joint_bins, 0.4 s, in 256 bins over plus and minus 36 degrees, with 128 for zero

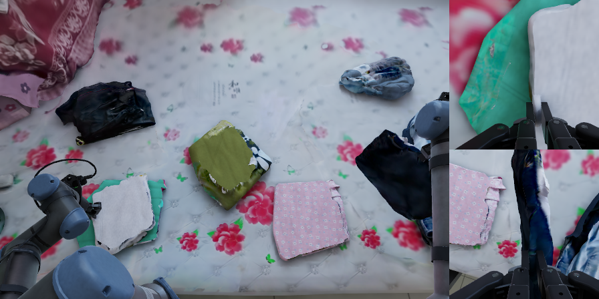R joints -98 -104 -68 -98 90 -36, 564 -522 382, 0 1 -100, 45 -89 0, 9. L joints -40 -95 -128 -47 90 29, 371 543 65, 0 -1 -100, 35 -94 0, 9. Camera 163 22 1062, 48 5 -88, 10 -100 0

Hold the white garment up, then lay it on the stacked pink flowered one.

128 128 128 128 128 128 0 129 129 132 124 128 129 0
